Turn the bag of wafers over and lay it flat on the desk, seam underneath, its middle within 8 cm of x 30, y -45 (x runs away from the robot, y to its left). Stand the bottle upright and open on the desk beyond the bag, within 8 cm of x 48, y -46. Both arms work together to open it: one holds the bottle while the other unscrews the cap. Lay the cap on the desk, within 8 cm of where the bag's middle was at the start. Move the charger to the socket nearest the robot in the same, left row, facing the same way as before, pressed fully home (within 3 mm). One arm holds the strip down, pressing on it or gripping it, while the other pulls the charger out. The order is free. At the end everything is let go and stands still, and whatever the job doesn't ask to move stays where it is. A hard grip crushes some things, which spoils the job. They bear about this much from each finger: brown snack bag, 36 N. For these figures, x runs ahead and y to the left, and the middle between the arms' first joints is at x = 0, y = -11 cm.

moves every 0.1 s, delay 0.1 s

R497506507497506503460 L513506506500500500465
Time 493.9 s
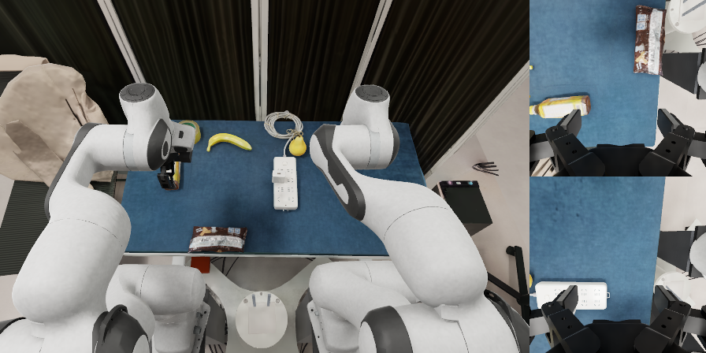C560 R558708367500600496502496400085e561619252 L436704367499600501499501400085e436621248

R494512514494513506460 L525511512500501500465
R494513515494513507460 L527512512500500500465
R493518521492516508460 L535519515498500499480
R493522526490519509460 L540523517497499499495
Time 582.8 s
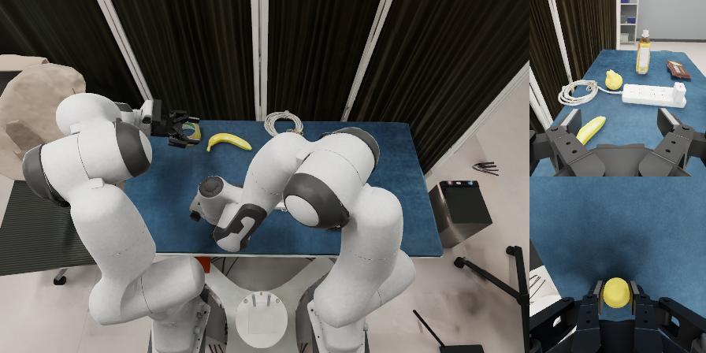C560 R466776349500600499537501593027e532625321 L445726425593535512512500401085e419628330

R500499500501500500528
R500499500500501500528
R500499500500500500521
R500499500500500500508
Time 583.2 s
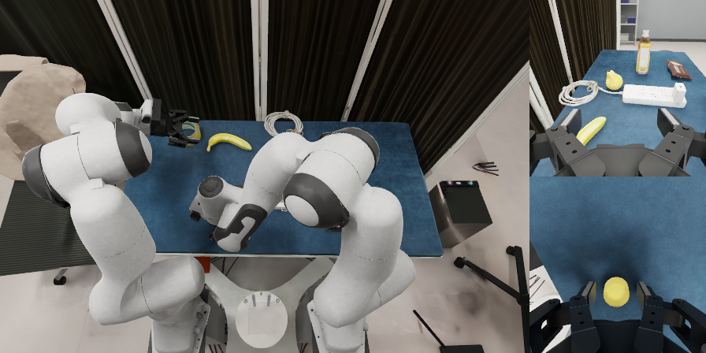C560 R466776349500600500537500593055e532625321 L445725425593535512512500401085e419628330

hold
hold
hold
hold
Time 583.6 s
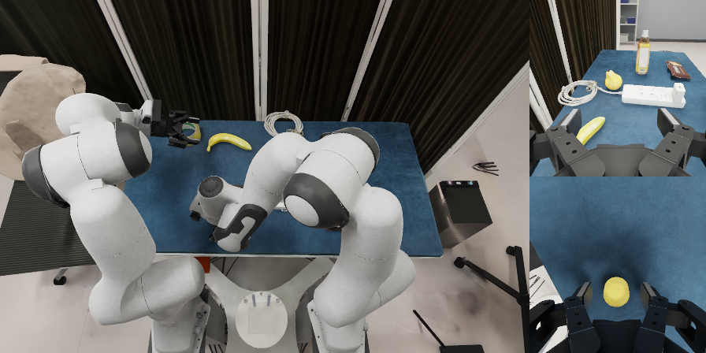C560 R466776349500600500537500593055e533625320 L445725424593535512512500401085e420628330

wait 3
R500481500
R501462500
R501445499
R505434499
R509430500
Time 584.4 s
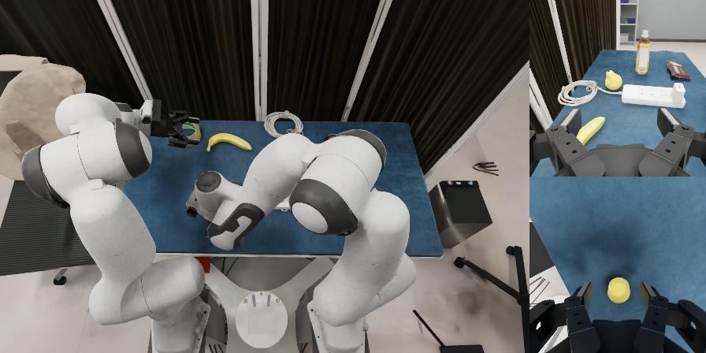C560 R463767350498600499539502592055e535622316 L445725424593535512512500401085e420628330

R512432499
R514454498
R513475497
R512493496
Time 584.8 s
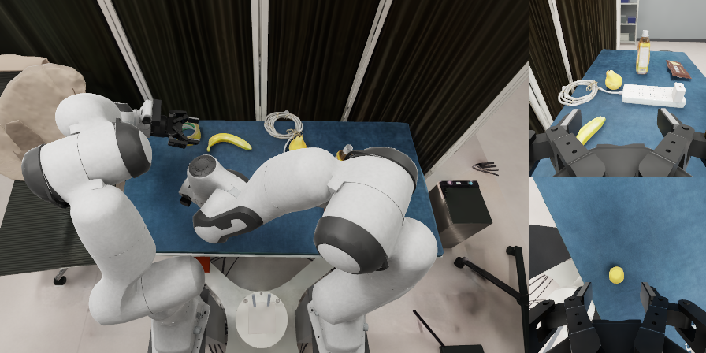C560 R463748351499600501538499592055e542615300 L445725424593535512513500401085e420628330

R511505495498499498500
R510508495497499498500
R508507496497499499500
R506505497
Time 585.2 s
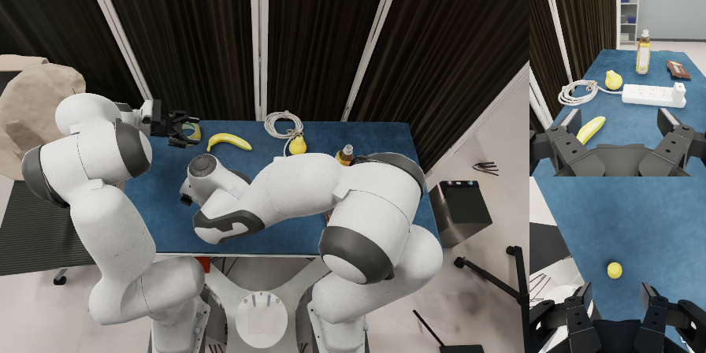C560 R465747350500600501538499592055e543614297 L445725424593535512513500401085e420628330

R503503498
hold
R498500499
R498499499
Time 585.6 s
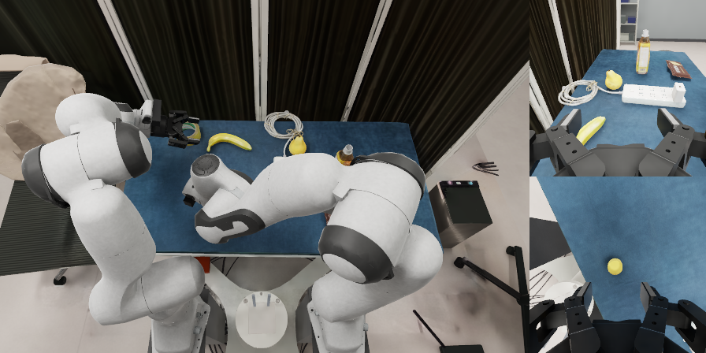C560 R466748350500600500537500593055e543614297 L445725424593535512513500401085e420628330

hold
hold
hold
hold
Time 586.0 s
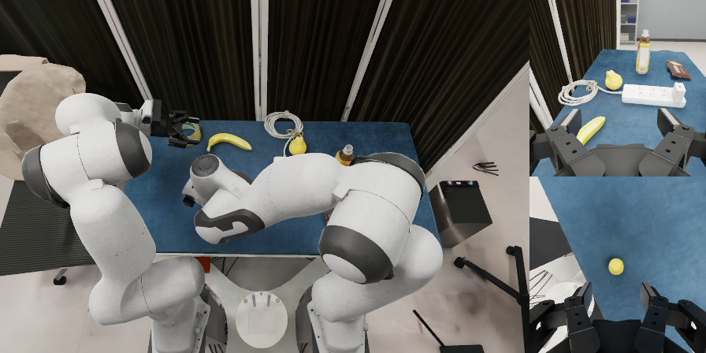C560 R466748349500600500537500593055e543614297 L445725424593535512513500401085e420628330

hold
hold
hold
hold
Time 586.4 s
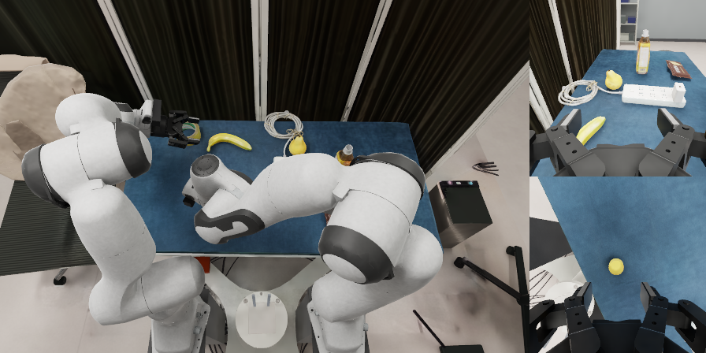C560 R466748349500600500537500593055e543614297 L445725424593535512513500401085e420628330

hold
hold
hold
hold
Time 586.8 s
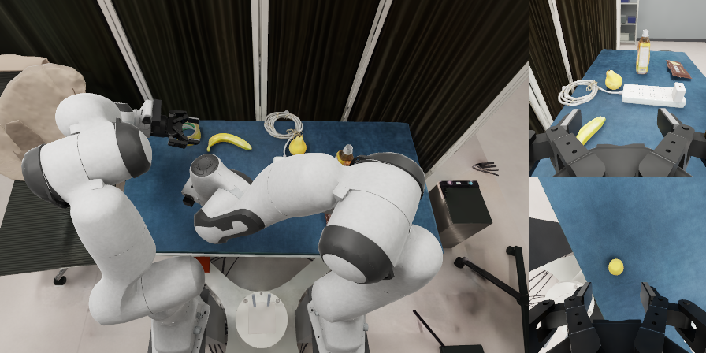C560 R466748350500600500537500593055e543614297 L445725424593535512513500401085e420628330

hold
hold
hold
hold
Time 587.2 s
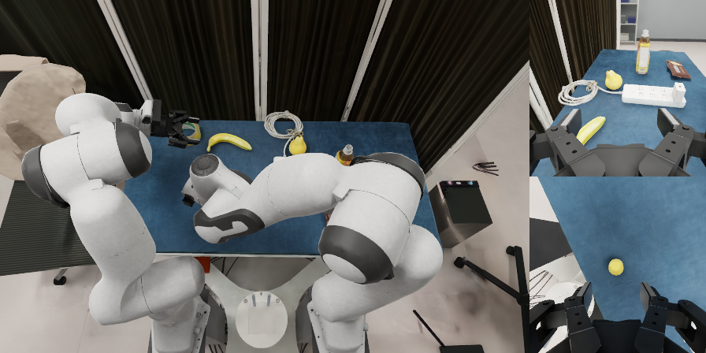C560 R466748350500600500537500593055e543614297 L445725424593535512513500401085e420628330

done
